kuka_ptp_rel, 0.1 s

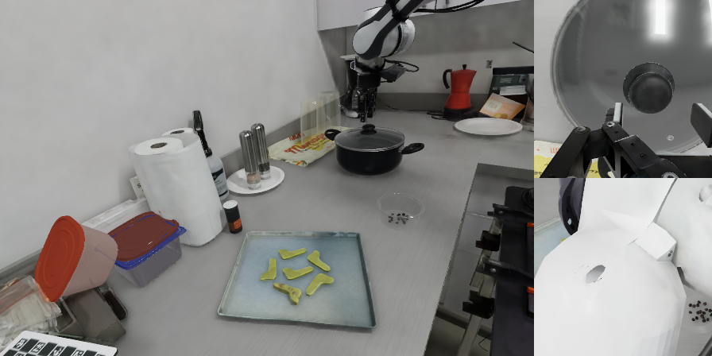R joints -41 38 12 -88 -9 129 -28, 608 -373 183, 2 -2 -100, -5 100 -2, 67. Camera 251 594 488, 60 -66 -45, -77 -62 -13

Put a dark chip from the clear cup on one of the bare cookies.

PTP_REL {A1 -0.30, A2 -1.72, A3 0.54, A4 -3.03, A5 0.01, A6 1.27, A7 -1.93}
GRIP(66.4)
